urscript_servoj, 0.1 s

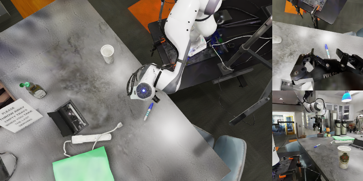R joints 14 13 25 -113 -7 108 12, 414 304 230, -23 -20 -95, -48 88 -7, 88. Camera 620 616 1429, -11 -28 -95, -94 33 1
servoj([0.2381, 0.2292, 0.4296, -1.9772, -0.1186, 1.8883, 0.2167])
rq_move(2)

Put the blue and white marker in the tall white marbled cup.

servoj([0.2885, 0.3991, 0.4277, -1.7911, -0.1810, 1.7990, 0.2258])
rq_move(0)
